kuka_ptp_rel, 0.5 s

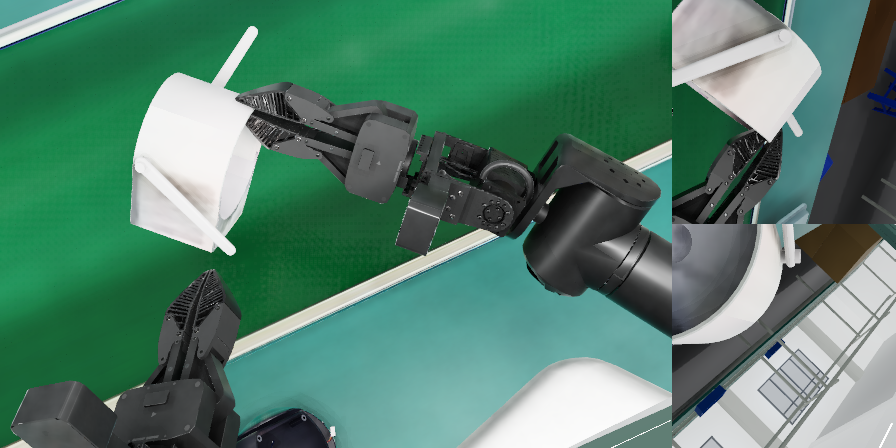R joints -6 -29 28 -105 17 -11 11, 509 -5 303, 70 71 2, 50 -51 70, 4. L joints 15 2 21 -159 90 83 42, 351 90 347, 77 -46 -44, -28 -86 43, 0. Camera 183 50 1055, 23 -11 -97, -42 -91 0

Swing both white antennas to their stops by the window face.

R: PTP_REL {A1 -1.32, A2 2.45, A3 0.54, A4 3.88, A5 -0.03, A6 -2.89, A7 -2.46}
R: GRIP(0.0)
L: PTP_REL {A1 1.90, A2 3.82, A3 -2.08, A4 -0.51, A5 1.49, A6 -5.24, A7 1.54}
